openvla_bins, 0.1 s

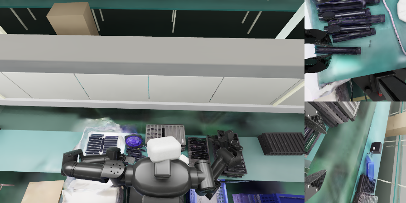R 498 259 1231, -30 -31 90, 92 -33 20, 92. L -233 547 1305, 13 57 81, -24 81 -53, 20. Camera 1417, 0 -54 -84

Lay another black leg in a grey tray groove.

128 128 128 128 128 128 255 128 126 124 128 128 128 22
